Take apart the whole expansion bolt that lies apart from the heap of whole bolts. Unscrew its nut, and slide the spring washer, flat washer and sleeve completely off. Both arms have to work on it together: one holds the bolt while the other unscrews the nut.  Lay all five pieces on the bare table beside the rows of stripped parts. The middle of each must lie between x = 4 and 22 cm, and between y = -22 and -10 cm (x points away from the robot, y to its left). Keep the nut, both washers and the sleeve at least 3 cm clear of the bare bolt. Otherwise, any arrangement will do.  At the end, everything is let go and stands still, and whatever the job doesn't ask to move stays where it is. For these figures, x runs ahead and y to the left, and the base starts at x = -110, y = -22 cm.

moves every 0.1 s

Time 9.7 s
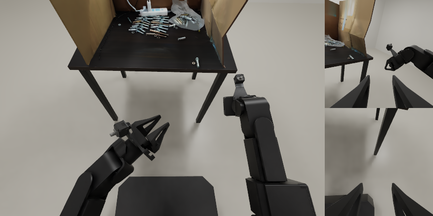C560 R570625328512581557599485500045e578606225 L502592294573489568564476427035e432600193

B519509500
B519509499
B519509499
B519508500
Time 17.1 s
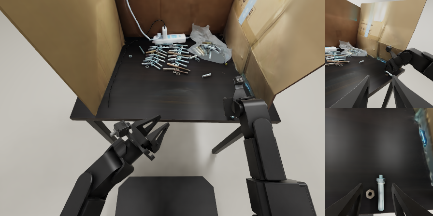C560 R570629330513580559599484500045e576607226 L500593295573489568564476427035e430601194

R506511503
R506512503
R506510504
R506508505
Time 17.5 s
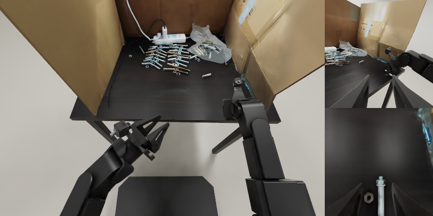C560 R570633331513580558599484500045e577607226 L500593295573489568564476427035e430601194

R506508505
R506508504
R505506503
R505502503
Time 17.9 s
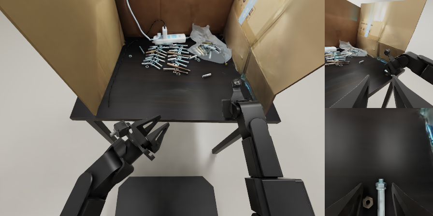C560 R571635332513580558599484500045e577607226 L500593295573489568564476427035e430601194

R505501503
R505500503
R505501502
R504501502
R504501501
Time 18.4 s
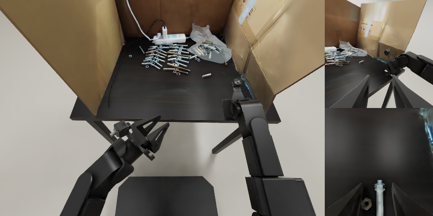C560 R571635332513580558599484500045e577607227 L500593295573489568564476427035e430601194

R502500501
hold
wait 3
R501503500
R501505500
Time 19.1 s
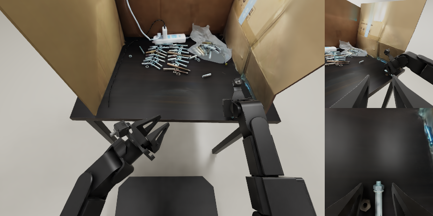C560 R572636332513580558599484500045e577607227 L500593295573489568564476427035e430601194

R501505500
R501504499
R500503500
R500502499
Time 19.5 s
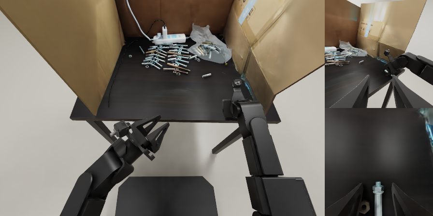C560 R572637333513580558599484500045e577607227 L500593295573489568564476427035e430601194

R500502499500500500460
R500501499500500500460
R500501499500500500470
R500501499500500500484
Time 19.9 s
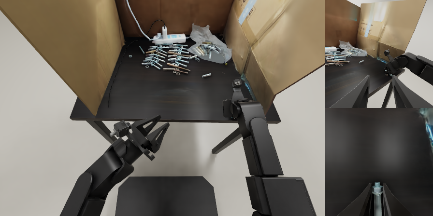C560 R572637333513580558599484500017e577607227 L500593295573489568564476427035e430602195

R500501499499500500484
R500501499499500500484
R497486500502499501490 L501502507500501501500
R495471501503499503490 L502503513499502501500
R496471502504499502490 L503502513
R489469506511498506490 L504505514
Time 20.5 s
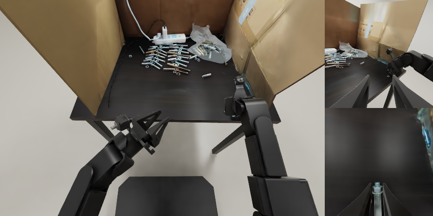C560 R570631333508579560599489501017e577607227 L500593299574489567563477426035e430603199

R480472507514496510490 L505509515498502501500
R476473504515496511490 L506508520498502502500
R473480500515496513490 L506505521498502501500
R471484500514496514490 L506506519498502501500
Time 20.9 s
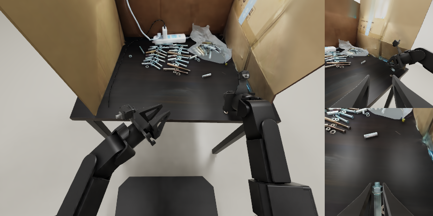C560 R562621336492564576600504507017e576607224 L501594306575492565563478425035e430605207

R473484500513496513490 L506507519498502501500
R474481502514496513490 L507507519498502501500
R474481501514496513490 L507507519498502501500
R474483500513495513490 L508506519498502500500
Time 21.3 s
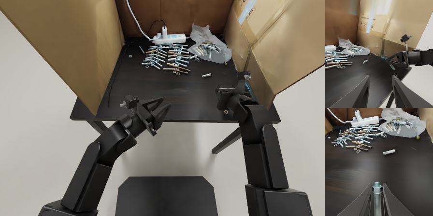C560 R552614338476544587596521516017e573608221 L502596313576495564562478425035e430606215

R473484500512495513490 L508506520497502500500
R474487501512495513490 L508506520497503500500
R472487501512494514490 L508506519498503501500
R474492501510493513490 L507507519498502501500
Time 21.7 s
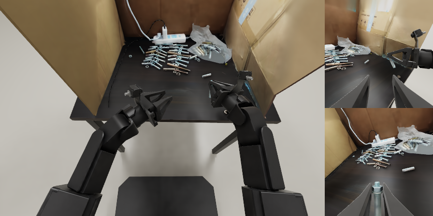C560 R543604339463519591589533530017e571608220 L503598321578497562560478423035e430607224

R473492502510493513490 L507507518498502501500
R472490503510492513490 L509507519498502501500
R468488504510491513490 L510505519498502500500
R470485506511491513490 L512505518497502500500
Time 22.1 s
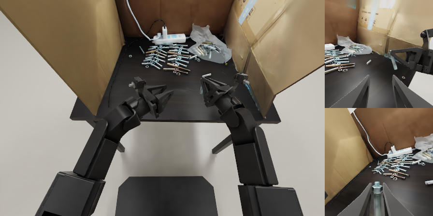C560 R534599340451496587578542546017e570608222 L505599328579500561559478423035e431606231

R470485506511491514490 L512505516498502500500
R472490506509492512490 L511503511
R474492505507493510490 L509503506
R478492504506494508490 L507502503
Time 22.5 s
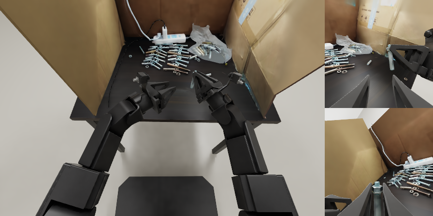C560 R526594341445476580566546559017e569609228 L507600332580501560559477422035e432606236

R484495503503496505490 L506502502
R486496502502497504490 L507500503
R485493501504496505490e500500510 L509500504
R484493502504496505490e501499512 L510500504
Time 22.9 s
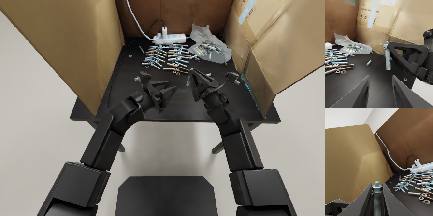C560 R523592342445468577561547564017e569608231 L508600332580501560558477422035e433606237

R485494502503496504490 L509500504
R490496501503497503490 L508501503
R490496501503497503490 L508501503
R488496502503496503490 L508501503
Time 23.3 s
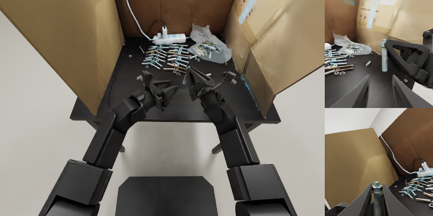C560 R520590342444462573556547568017e569608234 L510600333580501560558477422035e434607238

R490497502502497502490 L507501503
R493499501 L505500502
R494499500 L504500501
R494499499 L504500501
R494498499 L504500501
